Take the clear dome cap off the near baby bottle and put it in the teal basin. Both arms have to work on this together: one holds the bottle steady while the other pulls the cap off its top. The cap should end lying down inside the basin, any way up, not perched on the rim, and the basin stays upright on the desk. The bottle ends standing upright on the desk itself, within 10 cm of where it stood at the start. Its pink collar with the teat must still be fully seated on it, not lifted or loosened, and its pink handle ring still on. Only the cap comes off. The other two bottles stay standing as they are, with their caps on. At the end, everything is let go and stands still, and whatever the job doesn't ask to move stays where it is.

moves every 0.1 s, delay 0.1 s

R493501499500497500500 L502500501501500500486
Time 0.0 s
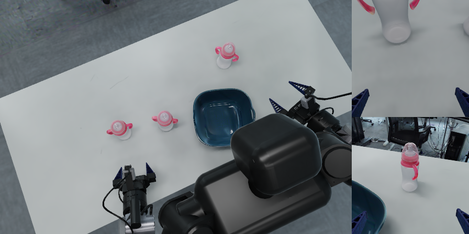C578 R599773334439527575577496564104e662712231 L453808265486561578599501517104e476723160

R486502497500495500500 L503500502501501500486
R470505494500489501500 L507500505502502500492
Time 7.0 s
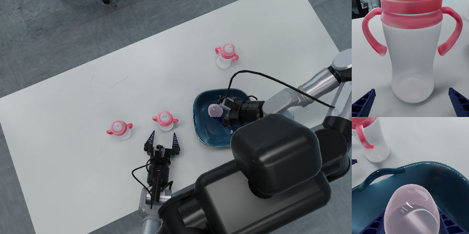C578 R540804319435571527540502592058e632713327 L484816298512521597599500488088e475753182

R510548503499512492490 L497481465
R505536505500507495490 L498485475
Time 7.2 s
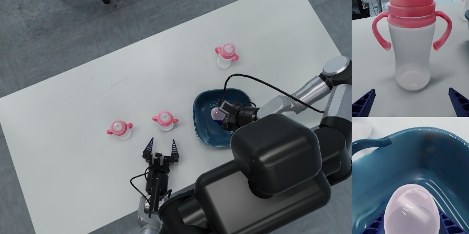C578 R543814320442575532548500587058e630722326 L484813291512522597599500488088e475748177

R500524501500503498490 L499491484
R499517503e503517491 L500495493
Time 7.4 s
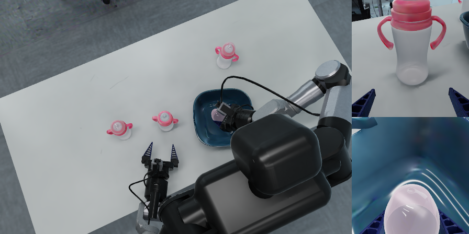C578 R543818320444576532550500587058e628726325 L483811288512522597599500488088e474745174

R500514501e506515490 L500499498
R500507502
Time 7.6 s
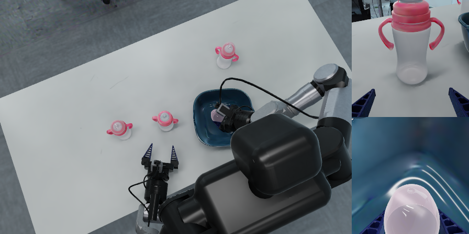C578 R543822320445577533551500586058e629729323 L483810287512522597599500488088e474744173

R498501502
R498499502
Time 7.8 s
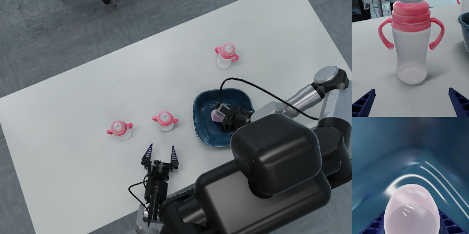C578 R543823320445577533551500586058e629730322 L483810287512522597599500488088e474744173

R498499501
R498499501
R498499502
hold
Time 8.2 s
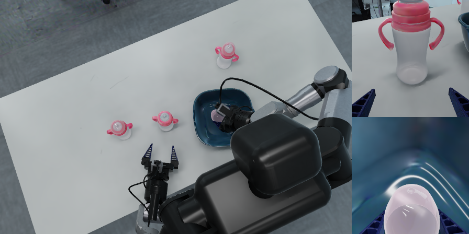C578 R543823320445576533551500586058e629730322 L483810287512522597599500488088e474744173

hold
hold
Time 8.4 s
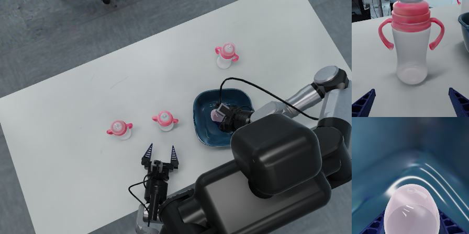C578 R543823320445576533551500586058e629730322 L483810287512522597599500488088e474744173

hold
R500500500500500500535
R500500500500500500535
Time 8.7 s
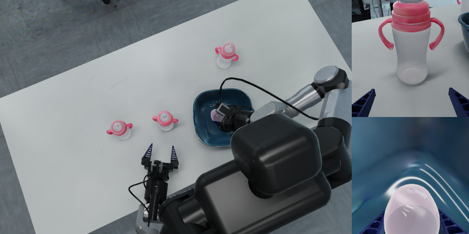C578 R543823320444576533551500586063e629730323 L483810287512522597599500488088e474744173

R500500500500500500529
R500500500500500500509
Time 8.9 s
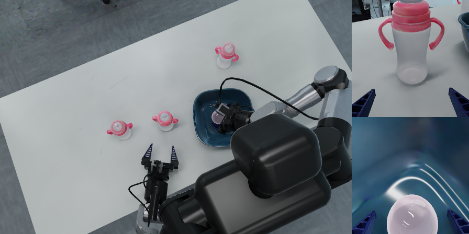C578 R543823320444576533551500586091e629730323 L483810287512522597599500488088e474744173

hold
hold
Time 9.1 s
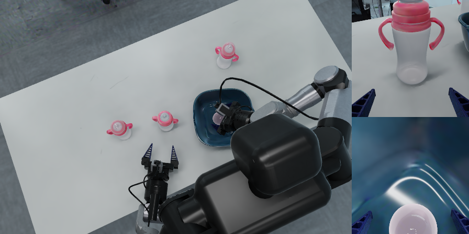C578 R543823320444576533551500586092e629730323 L483810287512522597599500488088e474744173

hold
R500494500
R500487500
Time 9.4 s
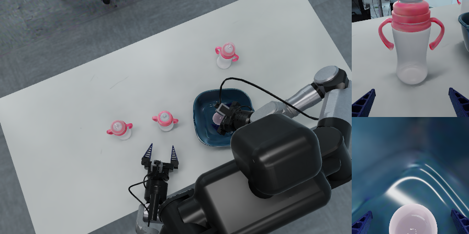C578 R543822320445576533551500586092e629730323 L483810287512522597599500488088e474744173

R499471500502500504500
R499459500504500507500
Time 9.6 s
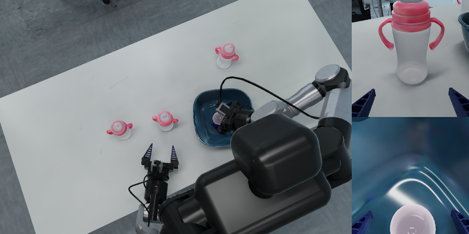C578 R543817321443575534550499586092e631727323 L483810287512522597599500488088e474744173

R499454498508500516500
R499453498512500523500e546503468
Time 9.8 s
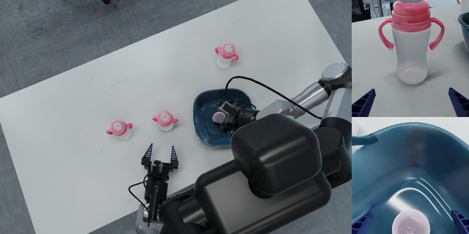C578 R541805322434564539550498587092e637726320 L483810287512522597599500488088e474744173

R505464495509500520500e542506466
R504469497508501517500
